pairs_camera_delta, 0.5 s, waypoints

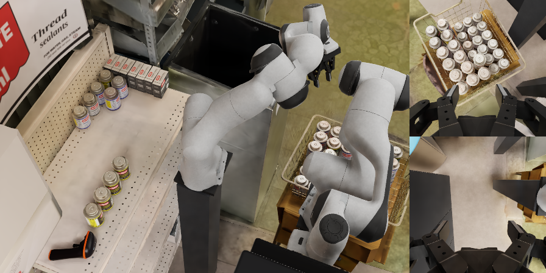R 306 396 1485, 0 55 84, 39 -77 50, 85. L 488 -231 2109, 24 81 54, -84 45 -31, 53. Camera 1762, 0 -56 -83

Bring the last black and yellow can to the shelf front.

R: grip=+1 | L: position x=-45 y=-146 z=-71 rotation rx=+1.7 ry=-5.0 rz=-5.9
